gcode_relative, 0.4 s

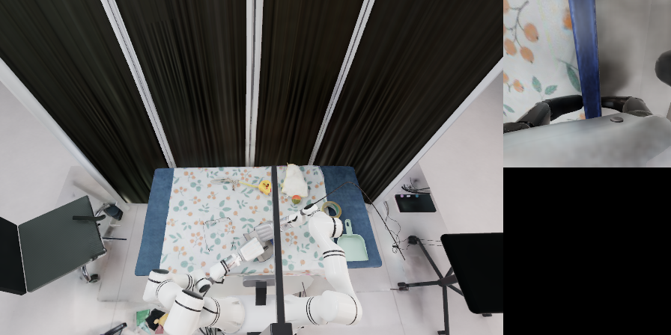R 386 -55 22, 27 -20 -94, -38 88 -29, 8, tips 0 104 110, -13 116 137, -19 85 83, -35 87 75, -51 85 66. L 292 -4 46, 19 -41 -89, 37 -81 45, 51, tips 2 88 128, 16 130 144, 24 79 93, 38 81 81, 52 81 67. Camera -86 48 1362, 54 -1 -84, -1 -100 1

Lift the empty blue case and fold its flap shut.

T1 G91 G1 X-0.7 Y-0.3 Z-0.7 A0.2 B0.2 C0.0 S11.5
T2 G91 G1 X0.0 Y0.0 Z0.0 A0.0 B0.0 C0.0 S57.1
